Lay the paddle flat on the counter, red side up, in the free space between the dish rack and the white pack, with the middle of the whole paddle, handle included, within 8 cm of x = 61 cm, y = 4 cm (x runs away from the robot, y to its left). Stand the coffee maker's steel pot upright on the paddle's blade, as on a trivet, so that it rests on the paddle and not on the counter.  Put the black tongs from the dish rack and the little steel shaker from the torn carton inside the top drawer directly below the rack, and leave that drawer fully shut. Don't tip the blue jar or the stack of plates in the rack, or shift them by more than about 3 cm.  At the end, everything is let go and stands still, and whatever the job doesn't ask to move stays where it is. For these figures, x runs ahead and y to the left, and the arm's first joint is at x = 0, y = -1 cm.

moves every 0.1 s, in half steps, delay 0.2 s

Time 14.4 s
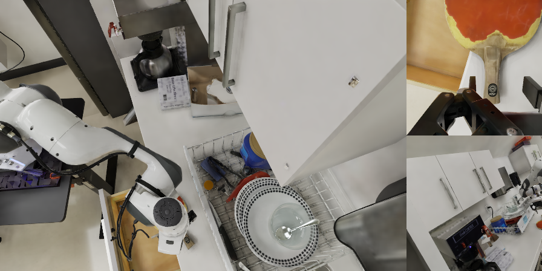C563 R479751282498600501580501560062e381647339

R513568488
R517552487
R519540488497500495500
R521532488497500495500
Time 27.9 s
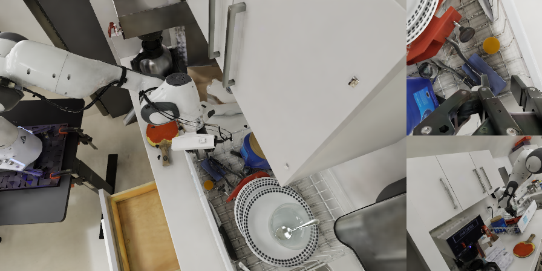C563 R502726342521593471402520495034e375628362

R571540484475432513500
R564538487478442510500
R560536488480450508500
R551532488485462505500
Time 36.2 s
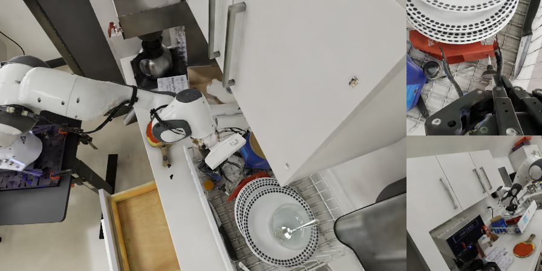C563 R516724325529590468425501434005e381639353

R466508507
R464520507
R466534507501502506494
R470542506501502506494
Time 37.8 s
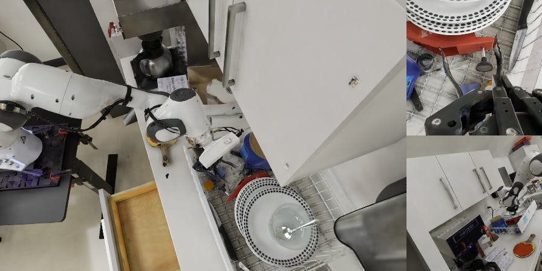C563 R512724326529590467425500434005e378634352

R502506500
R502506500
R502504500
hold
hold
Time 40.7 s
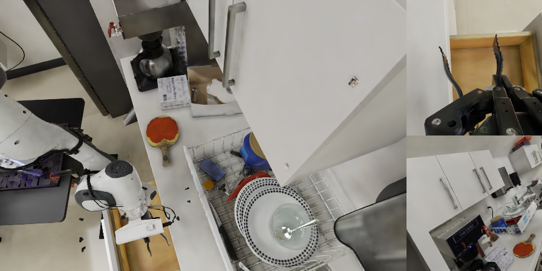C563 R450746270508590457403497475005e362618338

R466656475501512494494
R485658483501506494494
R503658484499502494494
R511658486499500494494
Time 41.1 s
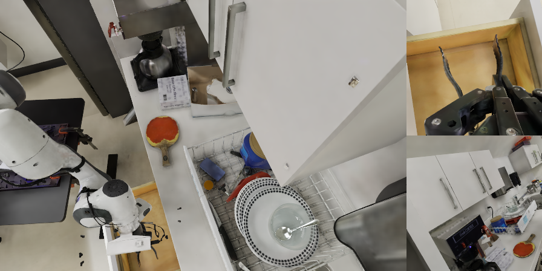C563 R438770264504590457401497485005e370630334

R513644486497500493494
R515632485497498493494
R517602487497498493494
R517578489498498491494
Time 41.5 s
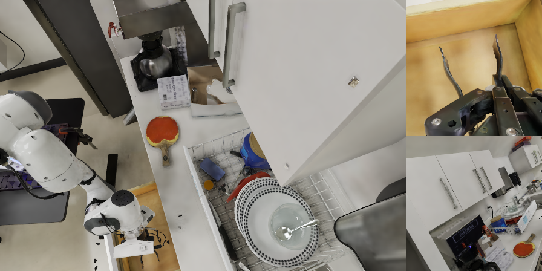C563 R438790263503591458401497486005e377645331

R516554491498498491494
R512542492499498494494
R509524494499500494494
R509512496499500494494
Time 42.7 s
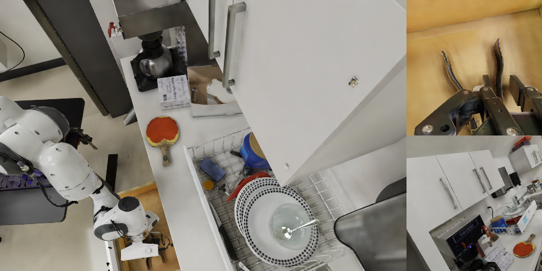C563 R440806261506590456401500485030e381660330

R495500503
R495498503
R495498503
R496498501
R498496502
R498496500
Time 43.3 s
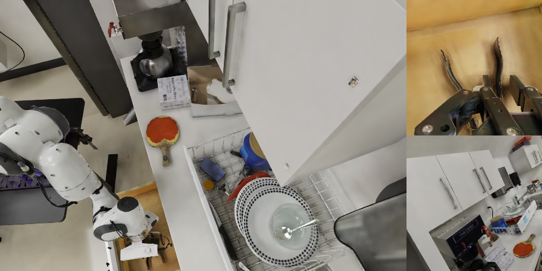C563 R440806262507590457401500485030e381660330

R500496500
R500496500
R500496500
R500496502
R500496502
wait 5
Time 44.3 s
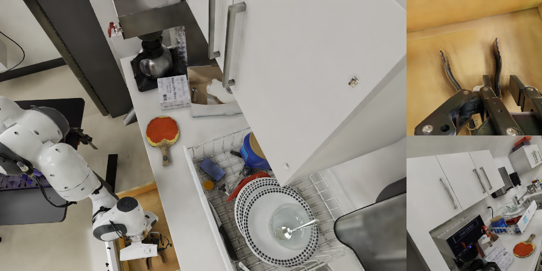C563 R440806261507590457401500485030e381660330

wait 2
R500478510
R498456520
R496416528
R493384531
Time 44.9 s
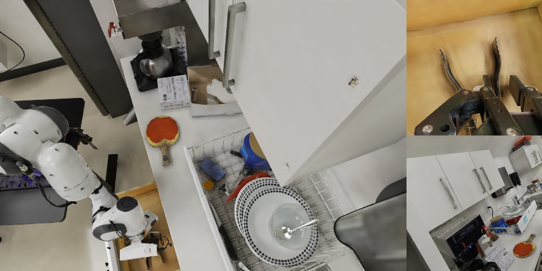C563 R440804262507590457401500485030e380656330

R487352534
R479330534
R476322548501508504500
R477320563503510505500
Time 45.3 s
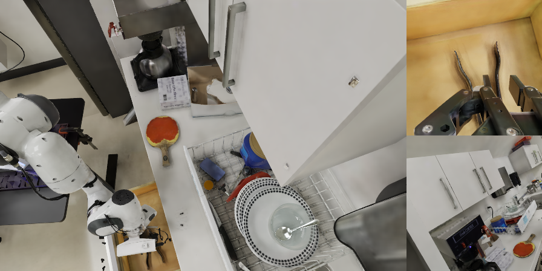C563 R441790265509590457401503485030e378645333

R484338595509522504500
R491358621514532501500
R501390651519544498500
R508418667521552496500
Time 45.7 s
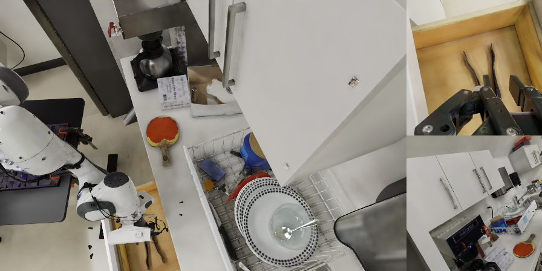C563 R442762276507591459400505493030e367623339

R514438677524560495500
R520448678524564493500
R525450673524566493505
R528450669524566491505
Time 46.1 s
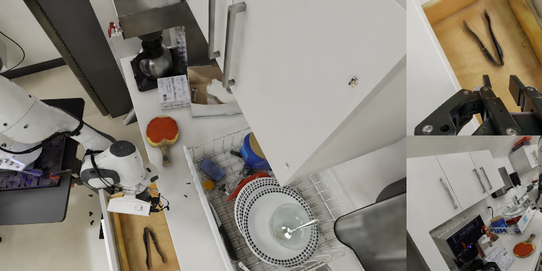C563 R446751299502594466401508515030e360613346

R531450668526566491505
R536448669526566491500
R540448670526566491500
R546448671524568491500
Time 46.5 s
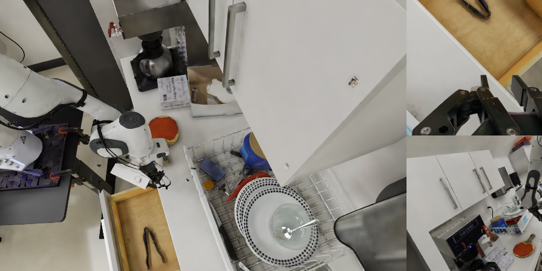C563 R450743327500598478411510545036e356609353

R548448671526568493500
R550448674526566493500
R550448674526566493505
R552450674526566493505
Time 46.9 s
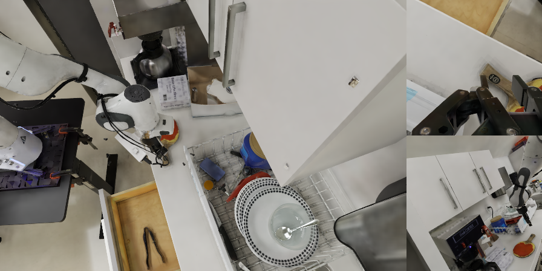C563 R455735353501599490430508571037e354607359

R552452674528564494505
R554454675528564494500
R559464669526558495500
R567474667526552495500
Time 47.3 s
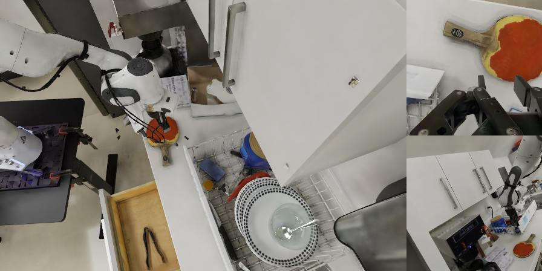C563 R461727380506600500455502590043e354606364

R579494659523542497500
R591514654521536496500
R601534643519528498500
R606546638518522500500
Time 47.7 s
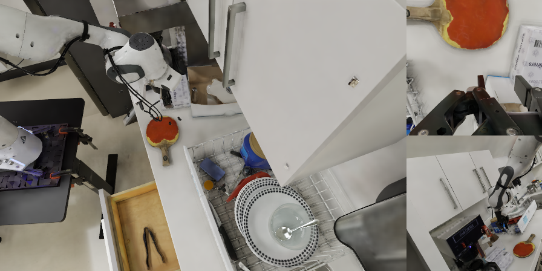C563 R467721404511599508477495597043e355608370

R607554626516516501500
R607556616514510501500
R592554597512508502500
R579548580509506504500
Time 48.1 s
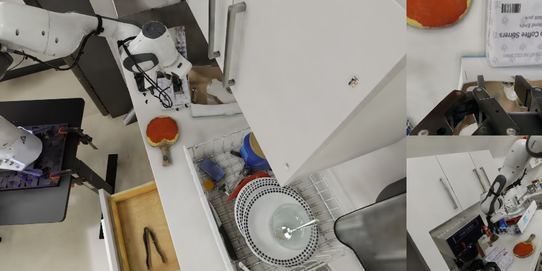C563 R478724422514598512485490598043e364616375

R556538555507506506500
R540528535505504505500
R524520521505504505500
R515516515503504507500
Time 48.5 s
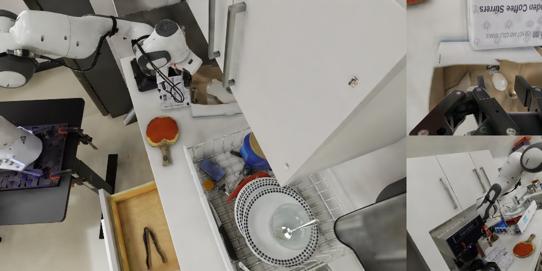C563 R487728432516598515486487598043e371625379

R512516513503504507500
R510518512503504507500
R512516513503502505500
R512508511
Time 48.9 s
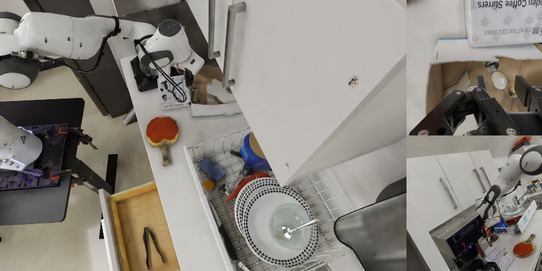C563 R488730433514598516487486598043e373628380

R511500506
R508494502
R504492499
R501494496
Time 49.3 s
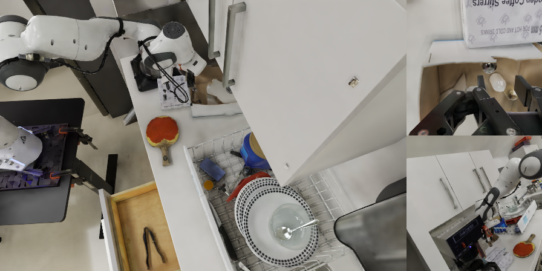C563 R489731434513598517488485598043e375631381

R496498497
R495500497
R495500497
R495500497
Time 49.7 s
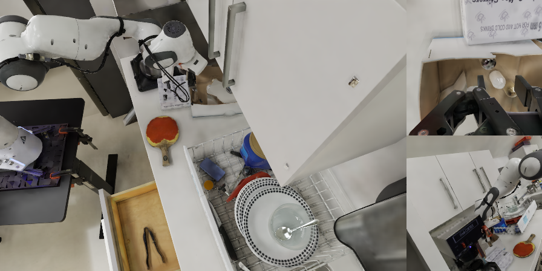C563 R490731434513598517488485598043e375631381

R495500497
R495500497
R495500497
R494500499
R494500499
R496498499
R496498499
R498496500
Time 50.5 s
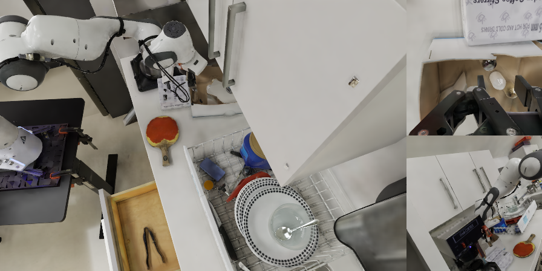C563 R490731434513598517488485598043e375631382

R498496500
R502516502501500504500
R507536506500500508500
R509554508500500512500
R516566510499500514500
R522568511499500514500
R524566513500500512500
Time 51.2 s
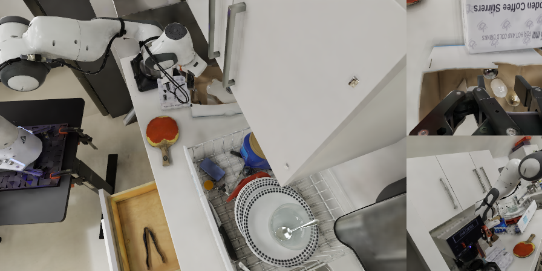C563 R487735434508598516488485598043e376634382

R522562513500500512500
R520560512500500510500
R520550512500500508500
R520542512
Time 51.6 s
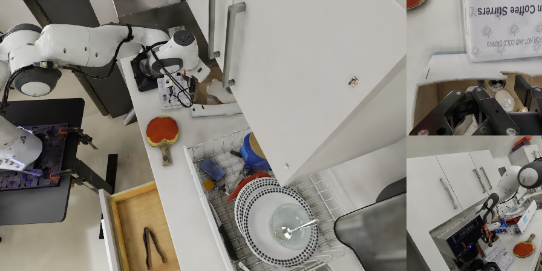C563 R487742434502599515489486598043e379640383

R520530510
R518520510
R519518508
R517518508
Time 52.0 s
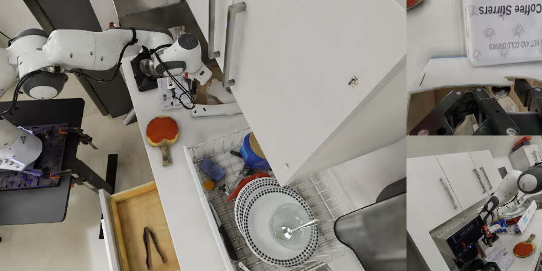C563 R488746434500599514489486598043e381644384

R517514508502500500460
R515514507502500500460
R517510508502500500460
R515502507502500500471
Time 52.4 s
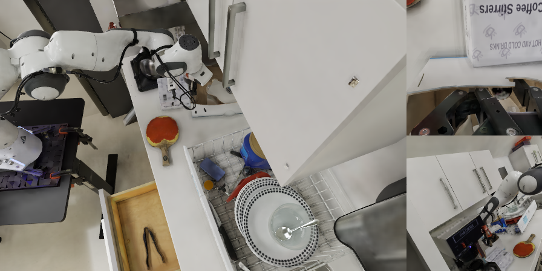C563 R488748434499599514489486598034e382646384

R513500505502500498472
R511500504502500498473
R507500504500500498473
R506500501
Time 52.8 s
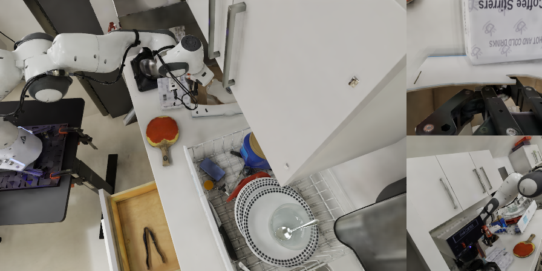C563 R489748435498599515489485598027e382648384

hold
hold
hold
R502482498501502496490
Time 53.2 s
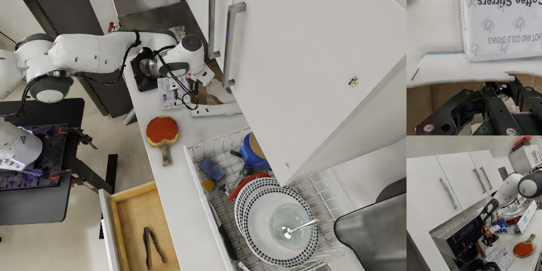C563 R490748436499599515489485598027e383649384

R502464498502502490490
R504440499501502486490
R501420496501502484490
R491400492500502482490
R482386490500502482490
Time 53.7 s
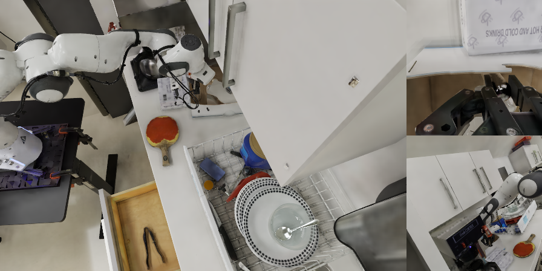C563 R492746436502599517489484598027e382648384

R473380484499502484490
R463376480499504485490
R456380475499504487490
R451384469498504489490
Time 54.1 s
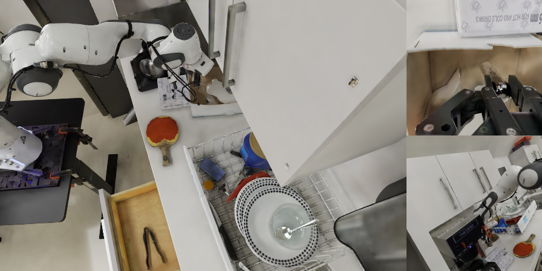C563 R494730438512598518487483598027e378637383

R452402467498504491490
R454418468497506493490
R461446473499506496490
R468468479498506498490
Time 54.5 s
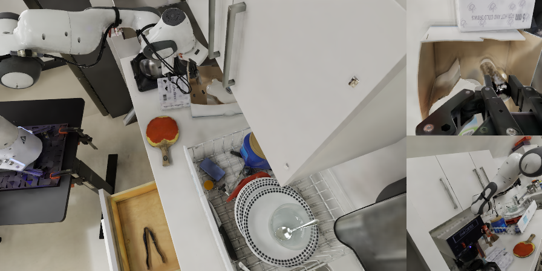C563 R491716436515597518486484598027e372627381

R475482483
R479486485
R482484488498506498490
R484482489501506496490
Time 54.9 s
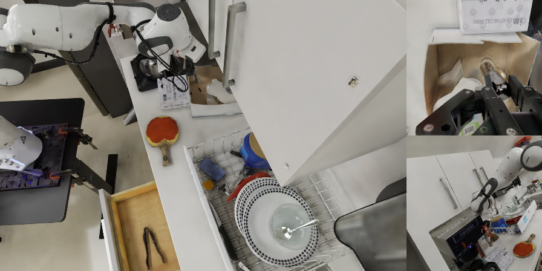C563 R489715435515597518486484598027e370624380

R482484488
R480494490
R481504492
R487512495
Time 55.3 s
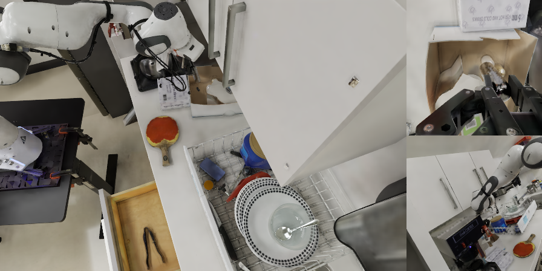C563 R489711434518597518488484598027e369622379

R495512497
R502508498
R506504499
R508500502
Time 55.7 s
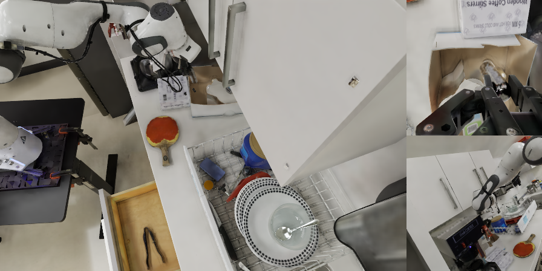C563 R486712433517597518488484598027e367620379

R508500502
R505500503
R505500503
R505500503
R506500501
R506500501
R506500501
R506500501
R504502503
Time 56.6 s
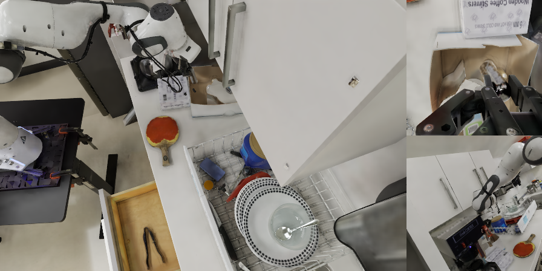C563 R486712433517597518488484598027e367620379

R504502503
R502504502
hold
hold
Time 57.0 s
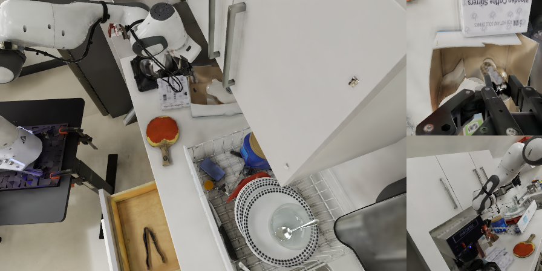C563 R487712433518597518488484598027e367620379

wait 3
R481500482497500504490
R463502464495500505490
R434504433491500506490
R405502407488500508490
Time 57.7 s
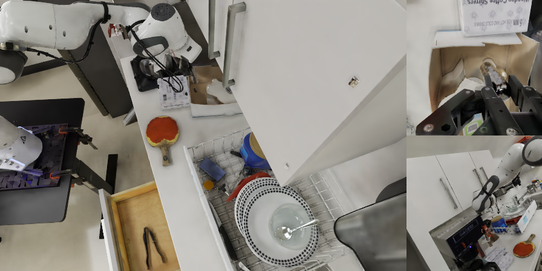C563 R487713433517597517488485598027e367619378

R380500381488498510490
R365498364488498510490
R362500349490496508490
R366506339492496509490
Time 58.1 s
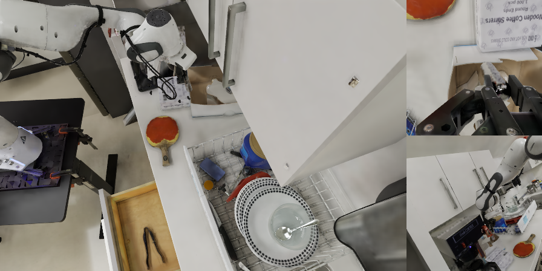C563 R479715422513598513490488599027e363615375

R377512334497496505490
R388518332499496504490
R400524334505496503490
R409526336508498502490
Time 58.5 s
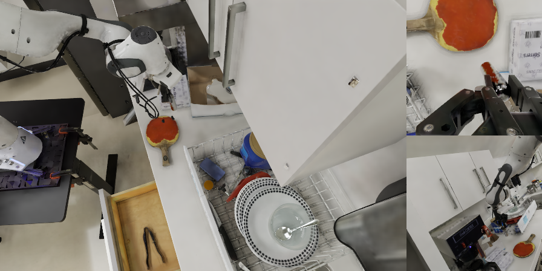C563 R465717399507599507490494599027e353606368

R415526337510498502490
R421524341510498500490
R424524343510498500490
R426522346508498500490
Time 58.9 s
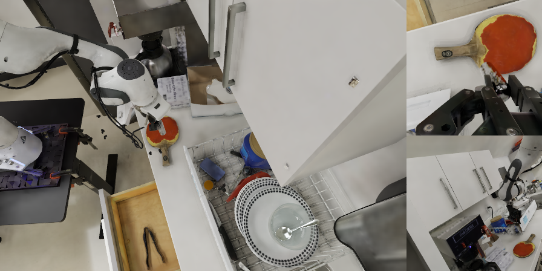C563 R454723369503600508490492599027e347602361

R427522348509498498490
R431522349509498498490
R432530353511498498490
R436540358511498498490
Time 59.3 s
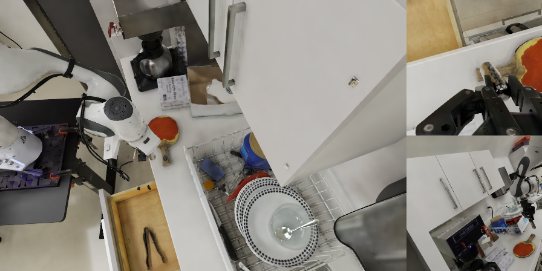C563 R445728344500599510490490599027e345601355

R442566376511498498490
R449590391508496500490
R463620421507498497490
R475638442505498497490
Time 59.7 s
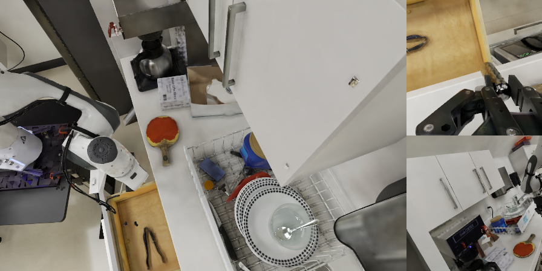C563 R437734324498599513490487599027e346603350

R485650466505498495490
R490654481503498495490
R496652489503500495490
R501650494503500495490
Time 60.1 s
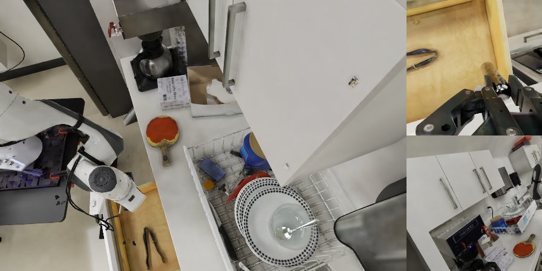C563 R431757314497599514489486598027e356612343

R506638493503500495490
R506626489503500495490
R509600488502500492490
R509578488502500492490
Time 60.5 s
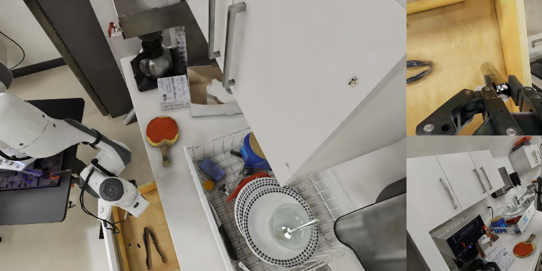C563 R430778315496599515489485598027e366623338

R509554488502502492490
R508538489501502494490
R506520489501502494490
R506508491501500494490
